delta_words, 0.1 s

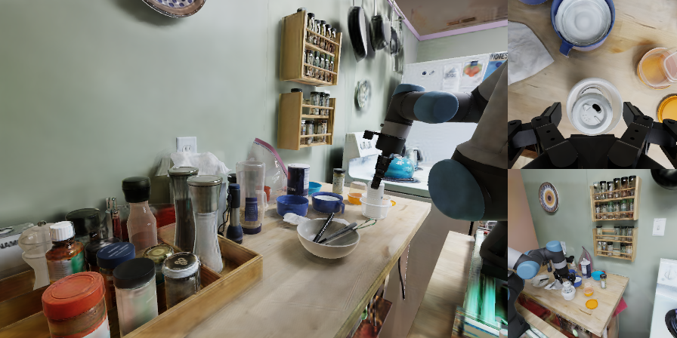R 395 190 766, -18 98 10, 48 0 88, 74. Camera 304, 0 19 98, 100 -1 0

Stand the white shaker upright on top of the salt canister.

R down 14 tipaway 0 close 1
